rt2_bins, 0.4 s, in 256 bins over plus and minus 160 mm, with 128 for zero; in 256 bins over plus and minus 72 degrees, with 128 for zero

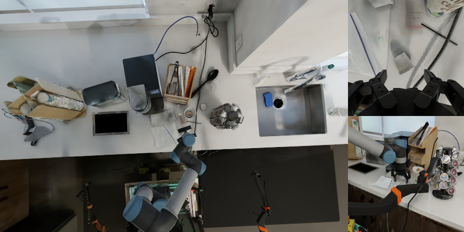R 464 -224 72, 0 0 -100, 25 -97 0, 80. Camera 547 -138 1470, 6 0 -100, -7 -100 0

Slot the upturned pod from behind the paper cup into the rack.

0 128 128 128 128 128 167 16
